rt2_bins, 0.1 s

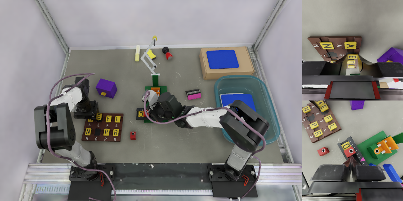R 267 47 62, 42 70 -58, 86 -51 0, 0. L 272 324 32, 3 13 -99, 100 -1 3, 35. Camera -167 8 959, 49 4 -87, 1 -100 -4

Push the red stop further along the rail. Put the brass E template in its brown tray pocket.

0 128 128 128 128 128 128 255 128 127 128 128 128 128 185
